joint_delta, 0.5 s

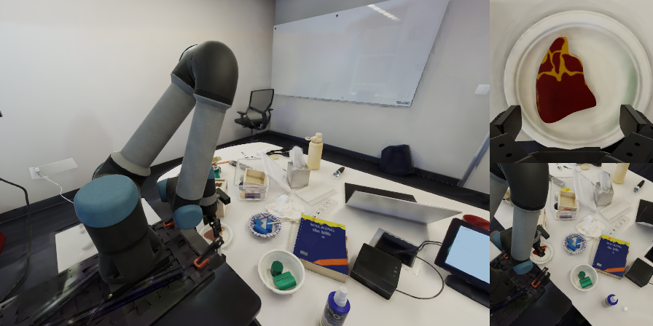R joints -196 -45 156 -201 -90 -8, 285 57 55, 0 0 -100, -14 -99 0, 85. Camera -24 -466 663, 63 63 -45, 70 -71 -2

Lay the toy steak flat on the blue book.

R498593478428500504500
